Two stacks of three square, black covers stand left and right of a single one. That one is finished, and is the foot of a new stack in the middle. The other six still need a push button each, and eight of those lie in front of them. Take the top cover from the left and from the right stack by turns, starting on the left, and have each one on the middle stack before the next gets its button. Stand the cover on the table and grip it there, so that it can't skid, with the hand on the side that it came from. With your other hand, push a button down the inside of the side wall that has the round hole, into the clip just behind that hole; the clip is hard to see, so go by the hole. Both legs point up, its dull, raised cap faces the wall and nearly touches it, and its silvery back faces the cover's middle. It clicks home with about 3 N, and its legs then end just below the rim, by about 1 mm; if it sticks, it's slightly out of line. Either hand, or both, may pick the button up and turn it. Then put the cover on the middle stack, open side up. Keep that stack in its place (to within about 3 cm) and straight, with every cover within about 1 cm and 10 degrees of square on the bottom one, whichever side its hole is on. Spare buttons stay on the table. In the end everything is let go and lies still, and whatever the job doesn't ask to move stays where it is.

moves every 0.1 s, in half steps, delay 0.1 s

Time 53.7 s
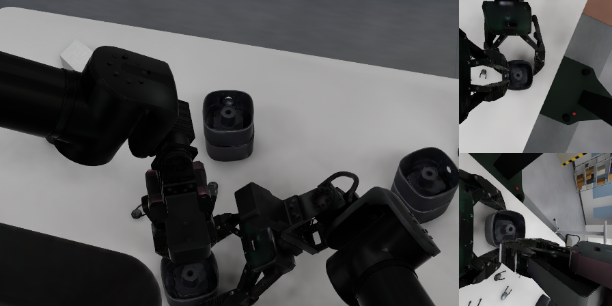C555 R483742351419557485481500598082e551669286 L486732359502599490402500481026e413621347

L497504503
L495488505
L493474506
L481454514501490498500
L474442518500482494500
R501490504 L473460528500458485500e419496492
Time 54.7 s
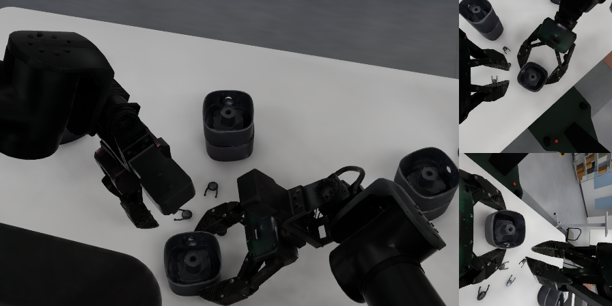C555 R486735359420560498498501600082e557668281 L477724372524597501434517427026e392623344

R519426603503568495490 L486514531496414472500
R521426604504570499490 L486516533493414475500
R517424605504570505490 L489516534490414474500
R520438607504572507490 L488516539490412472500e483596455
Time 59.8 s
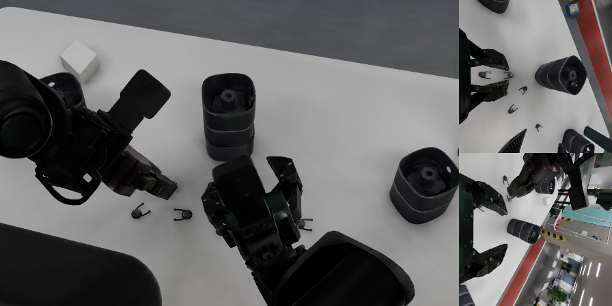C555 R507713378483542589587464534065e570668256 L476734391535587535571500430026e390659327

R504520366521468465484
R504524368519472465478
R506522376520474467485e537448433
R504520405514482477486e521464450
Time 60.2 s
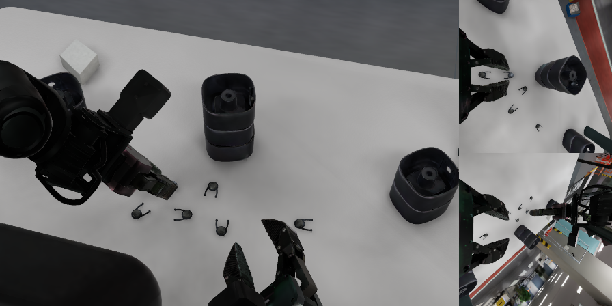C555 R509715354474531591566437541041e582657242 L476734391535587535571500430026e390659327

R504518434507490488492
R500508471503494495495
R501506489
hold
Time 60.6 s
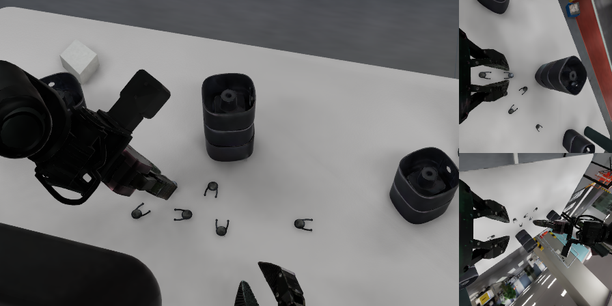C555 R509717346471530591560432541034e584653237 L476734391535587535571500430026e390659327

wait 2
L503506503
L505510505
L510512506
L509510504
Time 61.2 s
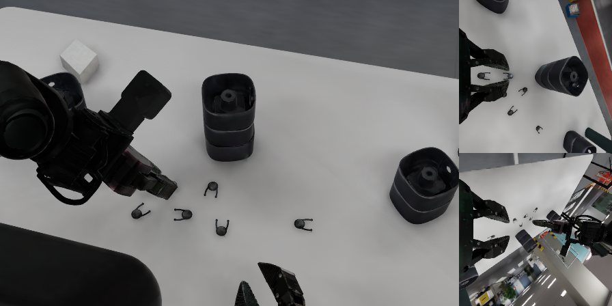C555 R509717346471530591560432542034e584653237 L476735392535587536571500430026e391659328

L507510504
L510510506
L510512506
L509510504
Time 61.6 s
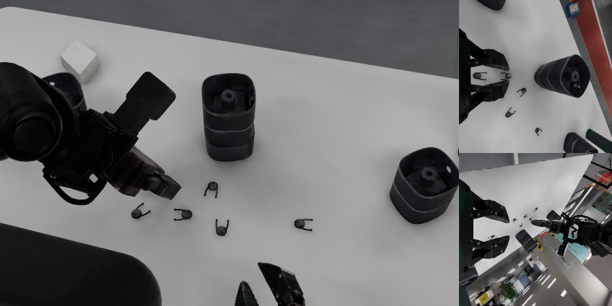C555 R509717346471530591560432542034e584653237 L478737394535587536571500430026e393660328

L504512501
L504512501
L504512499
L503510497
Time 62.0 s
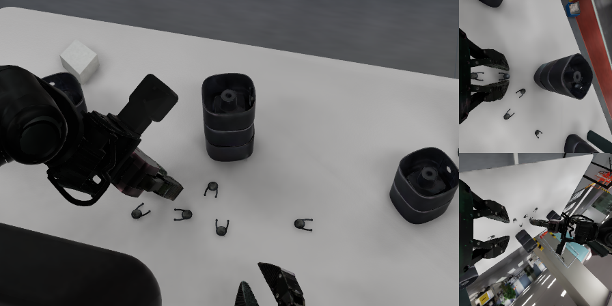C555 R509717346471530591560432542034e584653237 L478739394535587536571501430026e394660328

L503510497
L503510497
L503510495
L503508495
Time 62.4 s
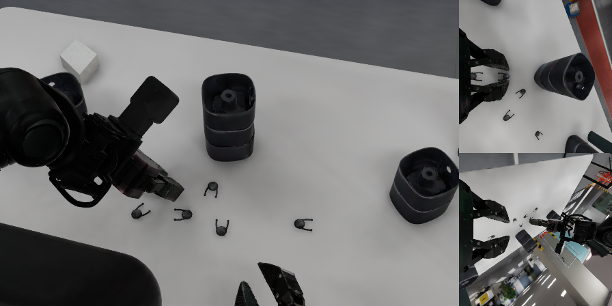C555 R509717346471530591560432542034e584653237 L478740395535586536571501430026e394660328

L503508495
L503510495
L503510495
L501510496
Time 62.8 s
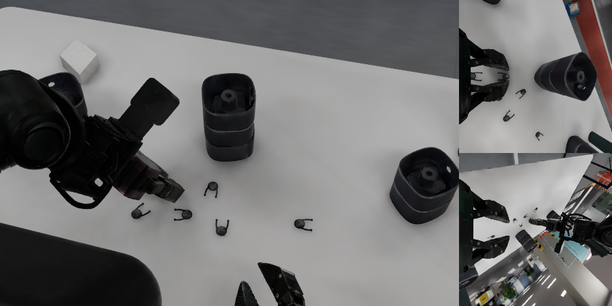C555 R509717346471530591560432542034e584653237 L478741395535586536571501430026e394660328

L501510496
L500512494
L500500500
L500500500500500500500
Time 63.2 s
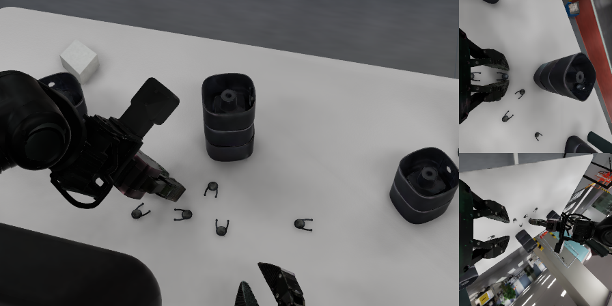C555 R509717346471530591560432542034e584653237 L478741395535586536571500430026e394660328

hold
hold
L499504498
L499504498
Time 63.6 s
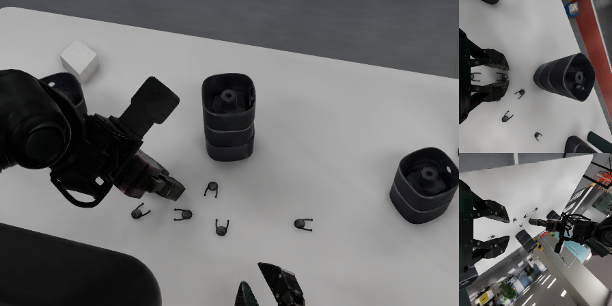C555 R509717346471530591560432542034e584653237 L479741395535586537571501430026e394660328

R501502502 L500502494498504501500
L501500489496506499500
R497504505 L500500492498504501473
R493504506 L499500496500502500473
R494504508 L501502496500502500481
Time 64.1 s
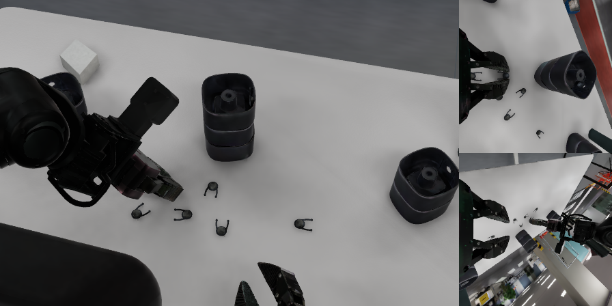C555 R508717346471530591560432542034e584654237 L479741394537586535569500428015e394660328

R494504510 L499502498498500501485
R494504510 L499502498498500501485
R494502510 L499502498500500500485
R494504510 L500490494
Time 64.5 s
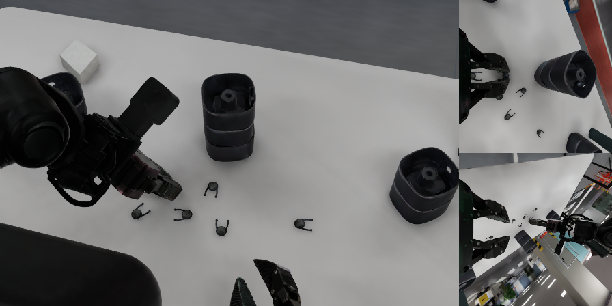C555 R507718348471530591560432542034e583655238 L479741394537586535569499428015e393660328

R494502510 L499480488
R494504510 L508462477493488491490
R493504510 L516450468487478483490
R493502510 L531458456477462469490
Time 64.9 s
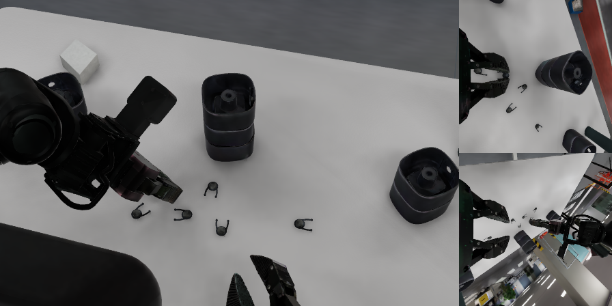C555 R506719349471530591560432542034e582657239 L479736390538587533573495432015e392662326

R494502510 L542470449468446459490
R494502510 L548484441460440455490
R494504510 L551486438456440456490
R494504510 L549486436453442457490
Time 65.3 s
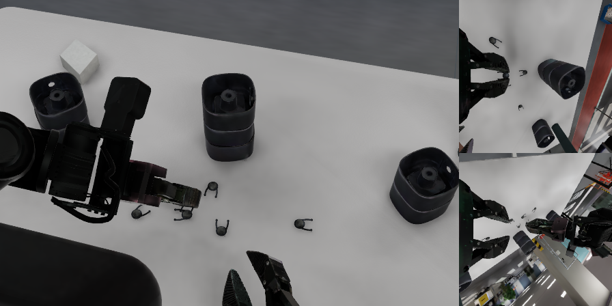C555 R505719351471530591560432542034e581658240 L490730378551581529586455475015e392673311

R494504510 L550484434451444458490
R493502510 L547486439450446462490e542554399
R492502508 L547486439448450463490e545544402
R494502508 L534488457461462472490
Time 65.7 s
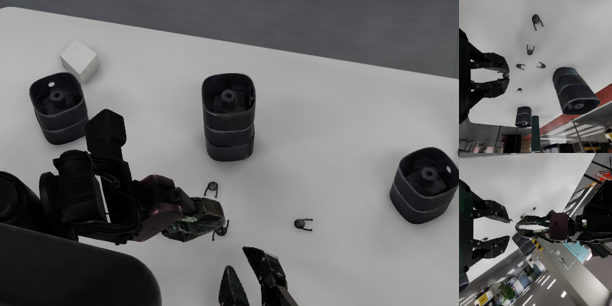C555 R504719353471530591560432542034e580660241 L500726365564574522568433528015e398683294

R494504510 L519494472477476484490
R496502507 L509494489490488493490
R497502505 L501496498e482494511
L497496505e478492519
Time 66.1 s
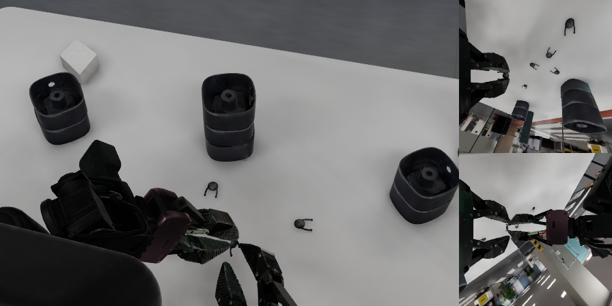C555 R503720354471530591560432542034e579661242 L503726361566572521560432543015e401686286

L499496504
L503494503
L501494504
L499496504
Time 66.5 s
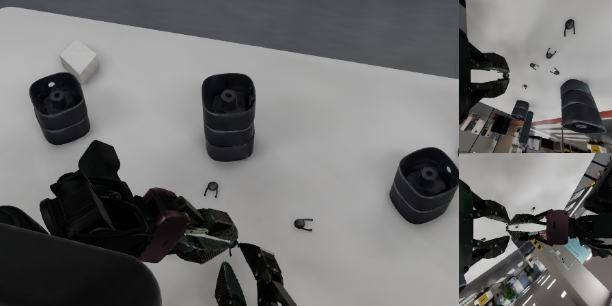C555 R503720354471530591560432542034e579661242 L503726361566572521560432542015e399685288

L499498504
hold
hold
hold
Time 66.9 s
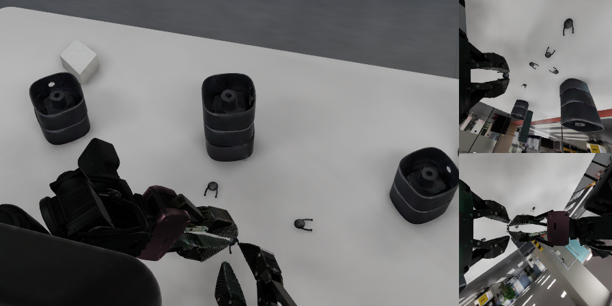C555 R503720354471530591560432542034e578661242 L503725361566572522560432542015e399685288

hold
R499504504502498501500
R500508508
R499512513501496504500
R497512518504494505500
R501510516503496503495
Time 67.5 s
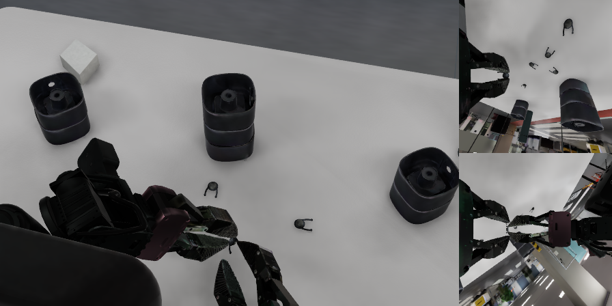C555 R502722357467527591561433542034e578662243 L503725361566572522560432542015e399685288

R499506513500498500495
R498500507500500500467
R501498502500500500469
R502500499500500500479
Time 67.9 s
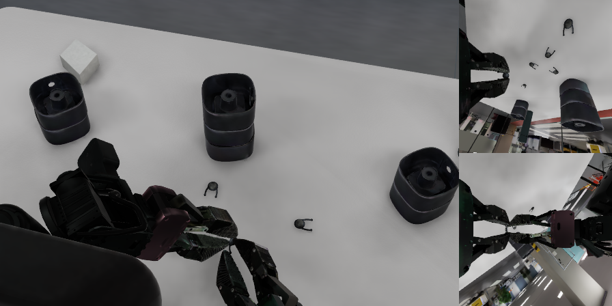C555 R502723358466527590560432543020e577663245 L503725361566572522560432542015e399685288

R502500499500500500481
R502500499500500500481
R502500499500500500481
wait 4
L500500500500500500519
L500500500500500500519
L500500500500500500516
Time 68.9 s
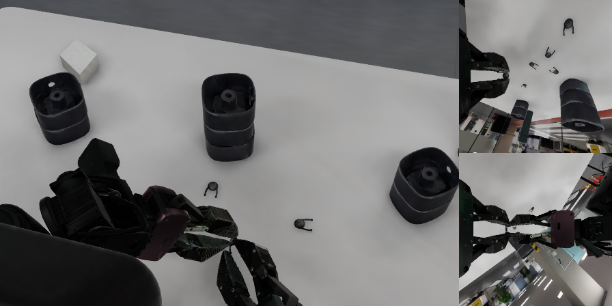C555 R502723358466527590560432543020e577663245 L503725361566572522560432542026e399685288

L500500500500500500507
hold
hold
hold
